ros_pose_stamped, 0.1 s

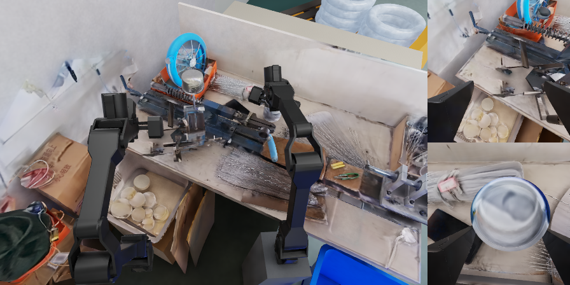R 529 -261 131, 56 -25 -79, -46 -88 -5, 73. L 350 230 259, 74 0 -68, -1 -100 -1, 86. Camera -158 18 891, 56 -3 -83, -5 -100 1
right_pose: {position: {x: 0.5294, y: -0.2606, z: 0.1309}, orientation: {x: 0.917, y: -0.234, z: 0.318, w: 0.056}}
right_gripper: {position: 0.0727}
left_pose: {position: {x: 0.3496, y: 0.2305, z: 0.2587}, orientation: {x: -0.916, y: 0.005, z: -0.402, w: 0.004}}
left_gripper: {position: 0.0858}

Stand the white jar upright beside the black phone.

right_pose: {position: {x: 0.5318, y: -0.2621, z: 0.1023}, orientation: {x: 0.919, y: -0.234, z: 0.305, w: 0.087}}
right_gripper: {position: 0.0625}
left_pose: {position: {x: 0.3496, y: 0.2305, z: 0.2588}, orientation: {x: -0.915, y: 0.004, z: -0.403, w: 0.003}}
left_gripper: {position: 0.0860}
